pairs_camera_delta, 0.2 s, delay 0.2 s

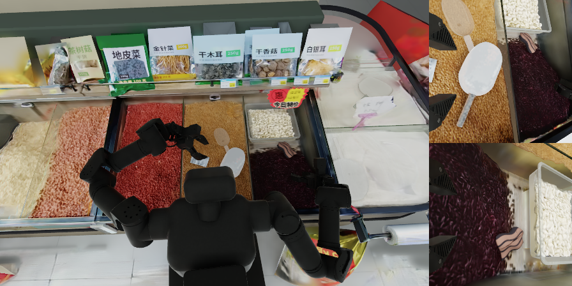R 449 172 1297, -24 -8 97, 97 -9 24, 61. L -45 37 1198, 60 34 73, -8 92 -37, 65. Camera 1281, -1 -52 -85

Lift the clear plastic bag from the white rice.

R: position x=+71 y=-44 z=-57 rotation rx=+0.4 ry=+3.1 rz=+0.2 grip=+1 | L: grip=+1
